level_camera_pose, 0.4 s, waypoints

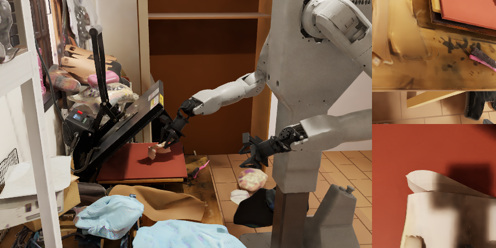R -103 668 1556, -59 69 -42, -66 -10 75, 33. L 211 602 1265, -71 57 41, 7 -53 85, 55. Base. Camera 819, 0 34 94, 100 0 0
R474667639441569458434490575033 L553651566429557541507447585055 B500500500

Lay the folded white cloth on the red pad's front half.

R477673637441568456434491574000
